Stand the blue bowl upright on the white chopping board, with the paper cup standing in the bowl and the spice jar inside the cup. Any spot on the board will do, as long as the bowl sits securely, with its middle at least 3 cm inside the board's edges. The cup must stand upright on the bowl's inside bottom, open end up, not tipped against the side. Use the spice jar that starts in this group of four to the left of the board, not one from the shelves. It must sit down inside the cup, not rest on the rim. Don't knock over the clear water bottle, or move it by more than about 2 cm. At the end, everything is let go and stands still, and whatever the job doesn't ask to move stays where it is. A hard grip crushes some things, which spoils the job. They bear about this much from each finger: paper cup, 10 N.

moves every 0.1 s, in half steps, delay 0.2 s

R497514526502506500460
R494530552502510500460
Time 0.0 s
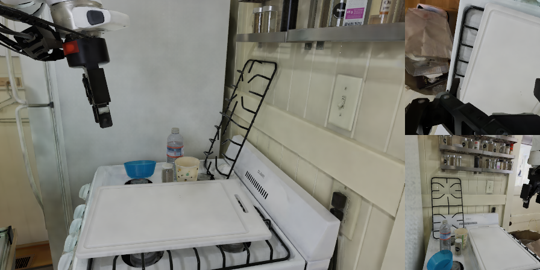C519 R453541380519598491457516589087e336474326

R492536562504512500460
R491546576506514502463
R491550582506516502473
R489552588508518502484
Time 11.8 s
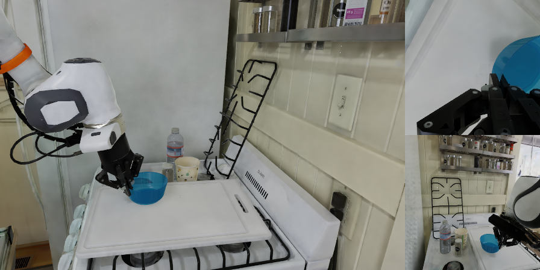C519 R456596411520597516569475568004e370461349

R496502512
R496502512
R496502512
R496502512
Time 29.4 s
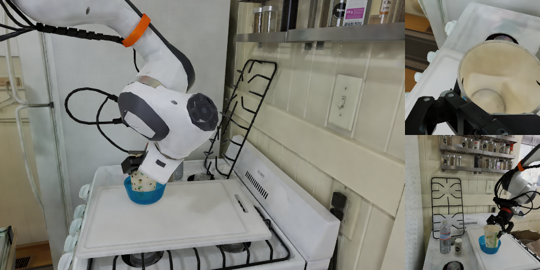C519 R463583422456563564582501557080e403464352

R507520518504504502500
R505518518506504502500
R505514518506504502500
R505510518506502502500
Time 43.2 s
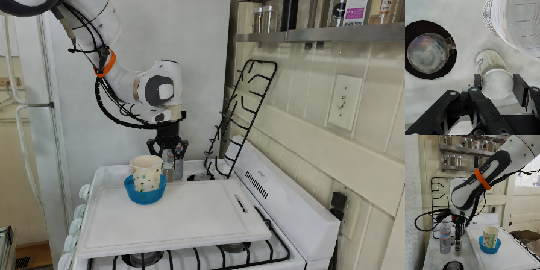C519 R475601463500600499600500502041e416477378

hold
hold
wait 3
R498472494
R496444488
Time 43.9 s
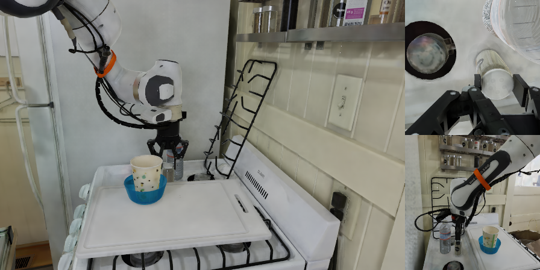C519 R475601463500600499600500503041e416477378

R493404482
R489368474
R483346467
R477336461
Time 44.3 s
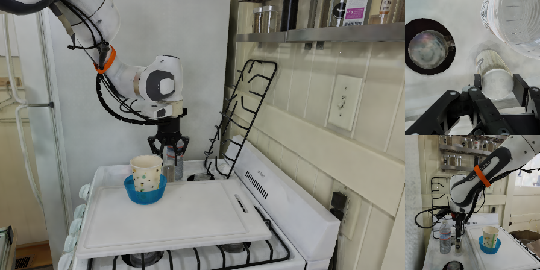C519 R476594463501600498600499504041e413475376

R474340451504504504500
R472348445504504504500
R472360433506502504500
R469370423506502502500
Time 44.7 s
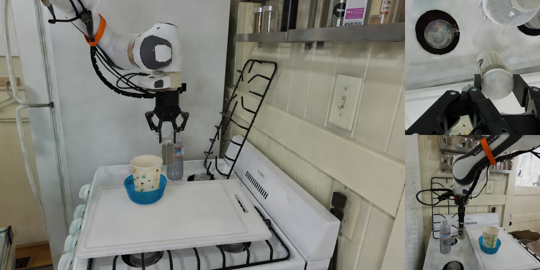C519 R475571458501600497600499504041e404468368

R467398413506502502500
R465424405
R465446403
R462468397
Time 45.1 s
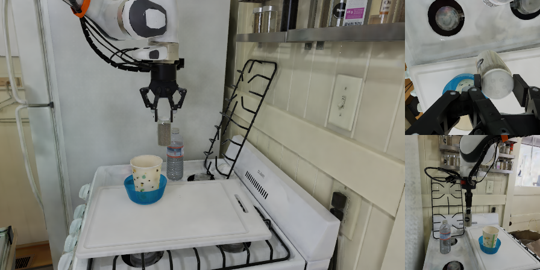C519 R473553448501600498600499504041e394463361

R465482399504502502500
R465490407506502502500
R467494419506502502500
R470500435506504502500
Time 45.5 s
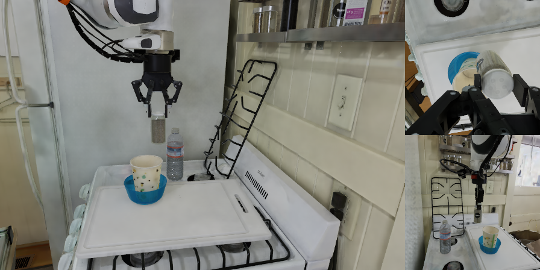C519 R470549435501600497600499504041e385461354

R474506447506504502500
R477510459506502502500
R481510467508502502500
R483508471508502500500
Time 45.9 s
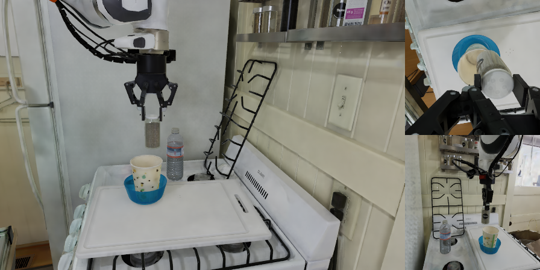C519 R468550427500600496600500504041e380460350

R487508474510504500500
R489506476510504498500
R491506478510504498500
R491504484510502498500
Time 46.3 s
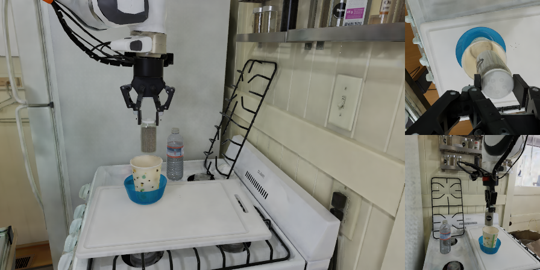C519 R466551424499600495600501504041e378460349

R494502488510502498500
R494500494510502498500
R496498496510504498500
R496498498510504498500
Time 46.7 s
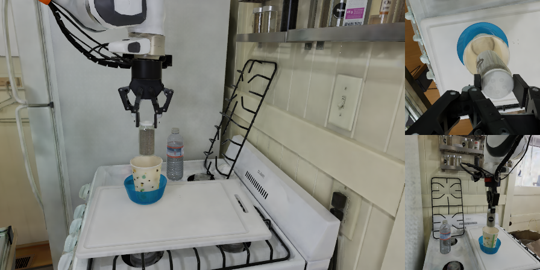C519 R466552422499600495600501504041e377460348

R498498496508502498500
R498498496506502498500
hold
hold
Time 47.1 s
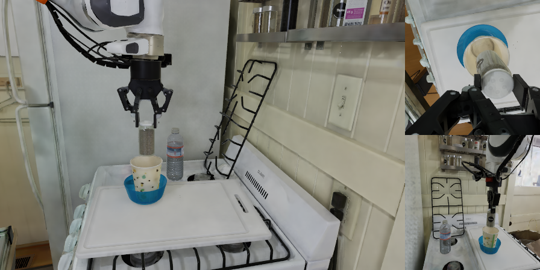C519 R466552421500600499600500503041e375460347

hold
hold
hold
hold
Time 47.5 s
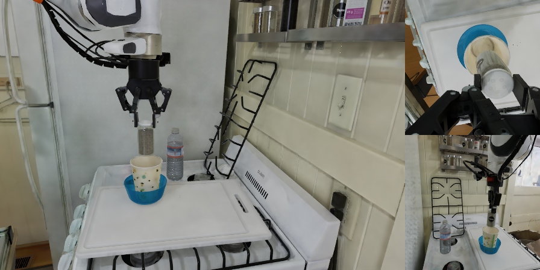C519 R465552421500600500600500503041e374460346

hold
hold
hold
hold
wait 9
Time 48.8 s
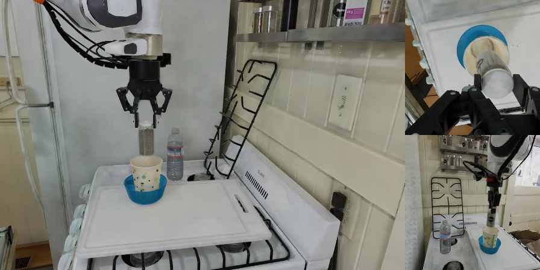C519 R466552422500600500600500503041e374460346

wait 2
R498526498
R498552498
R498576498
R496592496
R494572496
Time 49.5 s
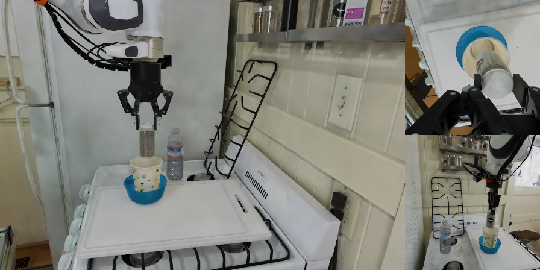C519 R466556422500600500600500502041e376460347

R494564494
R494554496
R494540494
R494540494
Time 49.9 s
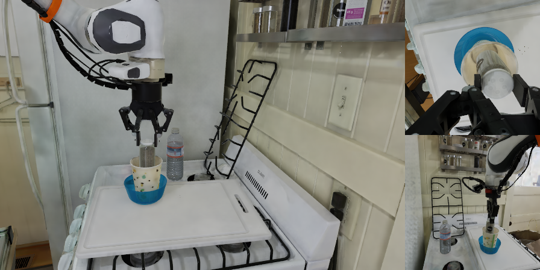C519 R466567422499600500600501503041e379460349

R496538494
R496534494
R496532494
R496528494
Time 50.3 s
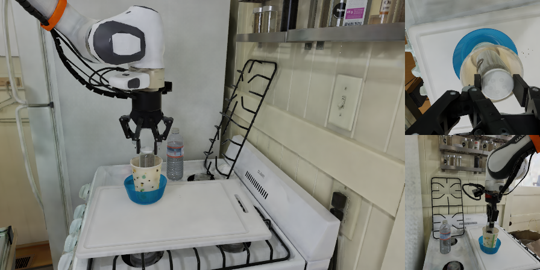C519 R466572422499600500600501503041e381460350

R496526494
R496520494
R496520492
R496522492
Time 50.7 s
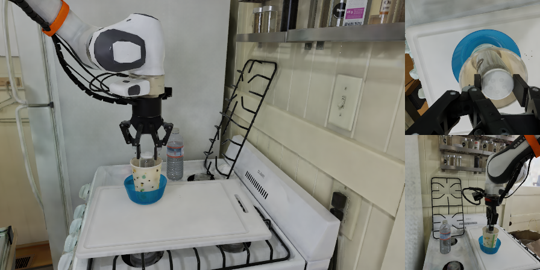C519 R466575422498600500600502503041e382460351

R496520492
R496516492
R496512492
R496508492
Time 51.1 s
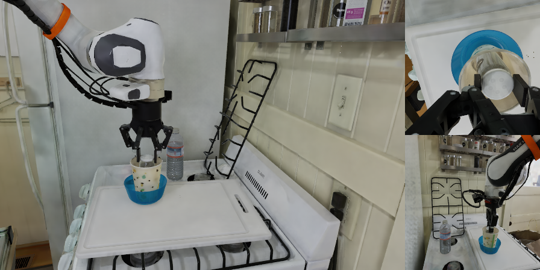C519 R466577422498600501600502503041e383460352

R496506492
R496504492
R498504492
R498504492
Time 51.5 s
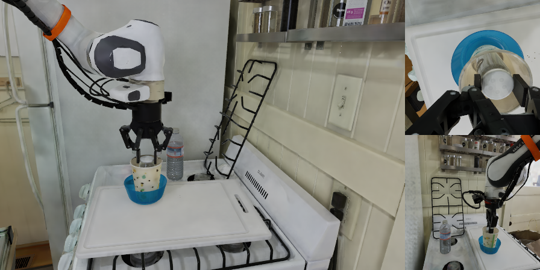C519 R465578422498600501600502503041e383461352

R498500492
R500498492
R502496494
R502494494
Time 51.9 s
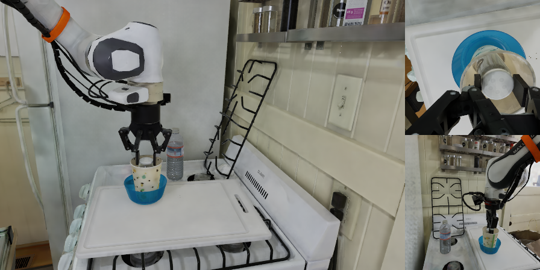C519 R465579422499600500600501503041e383461352

R500494496
R500496498
hold
hold
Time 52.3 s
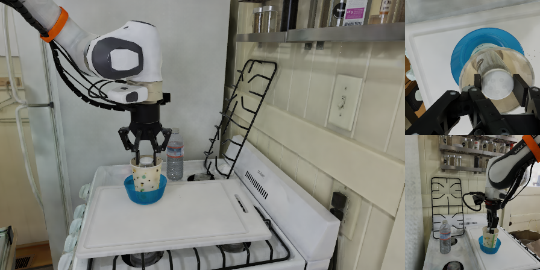C519 R465578421500600500600500503041e382460351

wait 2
R500502500500500500505
R500502500500500500505
R500502500500500500505
hold
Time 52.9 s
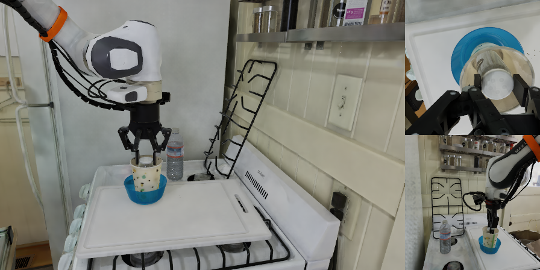C519 R465578421500600500600500503046e382460351

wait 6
R500480502
R500458502
R500420502
R498388502
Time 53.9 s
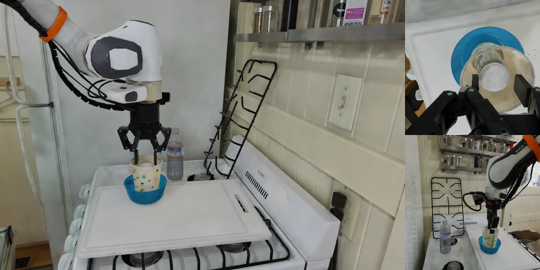C519 R465577421501600500600499503046e381460351

R498374500
R496372500
R494412500
R494450500500498506500
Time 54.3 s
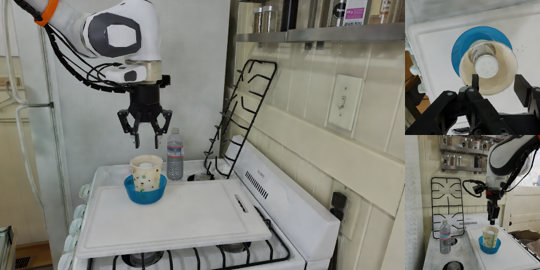C519 R466562421503600500600497502046e376460348

R494482500500498508500
R494496500498498510500
R496498502500498508500
R496498504500498508500
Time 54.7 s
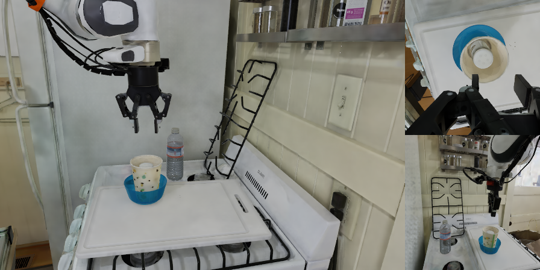C519 R466556421504600500600496502046e373460346

R498496506500498508500
R500498506502498506500
R500498508
R498500506
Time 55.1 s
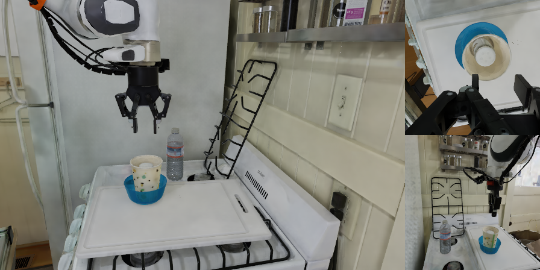C519 R465555421501600499600499502046e374460347

R496500504
R496500502
hold
hold
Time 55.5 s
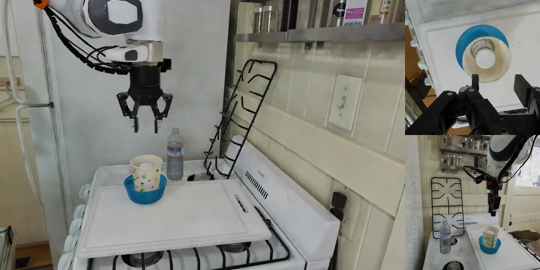C519 R466556421500600500600500503046e375460347

hold
R498500500500500500540
R498500500500500500540
R498500500500500500537
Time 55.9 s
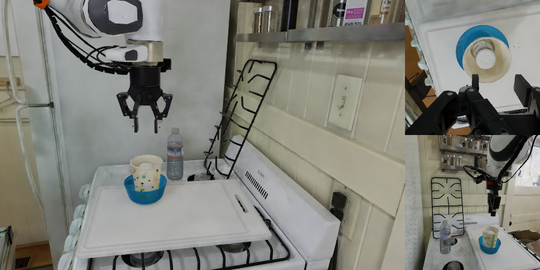C519 R466556421500600500600500503049e375460347

R498500500500500500528
R498500498500500500518
R500500498500500500508
hold
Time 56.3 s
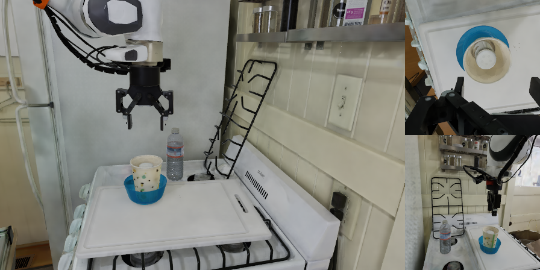C519 R465556422500600500600500503087e375460347

hold
hold
hold
hold
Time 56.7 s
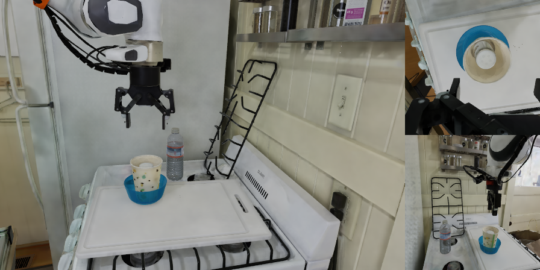C519 R466556421500600500600500503087e375460347

hold
hold
hold
hold
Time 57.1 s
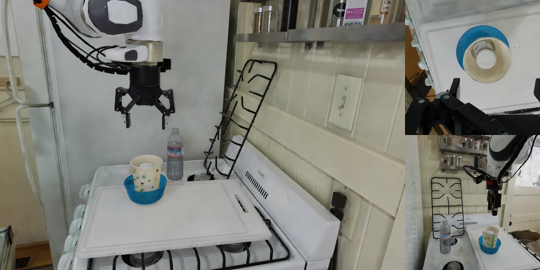C519 R465556421500600500600500503087e375460347

hold
hold
hold
hold
